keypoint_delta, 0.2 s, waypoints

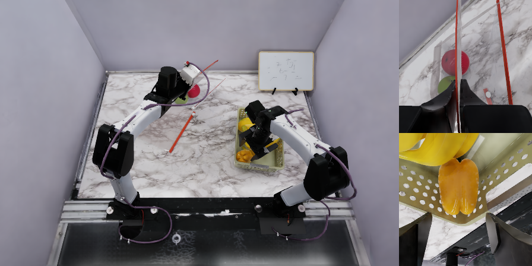R 216 842 383, 3 100 1, 53 0 -85, 75. L -40 742 650, 54 36 76, 73 24 -64, 2. Camera 951, 1 87 49, 100 -1 0

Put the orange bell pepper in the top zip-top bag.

R500532501510495512484503509 L500500500497499503503501497
